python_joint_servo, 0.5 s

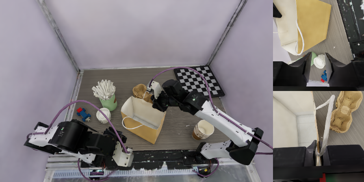R joints 47 76 81 -48 -8 -7, 225 -35 262, 39 63 -67, 85 -53 0, 6. L joints -104 58 93 -89 -22 25, 41 135 325, 23 -61 -76, -79 34 -52, 32. Camera -138 49 940, 56 1 -83, -2 -100 -3
right.servo_j([0.815, 1.328, 1.419, -0.842, -0.137, -0.129])
right.gripper.move(0.006)
left.servo_j([-1.808, 1.016, 1.617, -1.553, -0.387, 0.437])
left.gripper.move(0.032)

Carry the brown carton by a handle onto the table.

right.servo_j([0.813, 1.295, 1.354, -0.794, -0.137, -0.132])
right.gripper.move(0.004)
left.servo_j([-1.865, 1.040, 1.678, -1.613, -0.417, 0.488])
left.gripper.move(0.031)
